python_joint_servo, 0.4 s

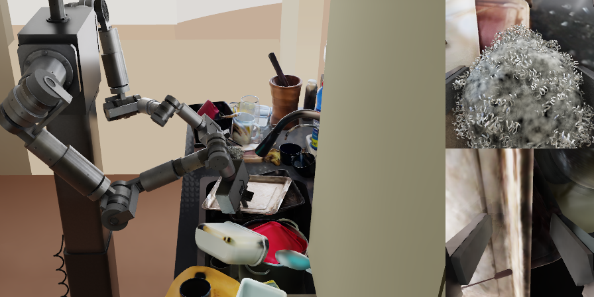R joints 132 -91 -89 -74 11 100 25, 561 -224 28, 28 20 -94, -33 -90 -29, 42. L joints -100 -101 152 -94 37 89 -62, 535 116 45, 70 6 -72, 9 -100 0, 74. Camera 486 -1777 1131, 1 87 -49, 100 -1 0
right.servo_j([2.295, -1.593, -1.559, -1.299, 0.184, 1.737, 0.440])
right.gripper.move(0.042)
left.servo_j([-1.742, -1.764, 2.660, -1.641, 0.646, 1.558, -1.088])
left.gripper.move(0.074)

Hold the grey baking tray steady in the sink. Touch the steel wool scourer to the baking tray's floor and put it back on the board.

right.gripper.move(0.032)
left.servo_j([-1.741, -1.763, 2.660, -1.643, 0.645, 1.555, -1.089])
left.gripper.move(0.064)
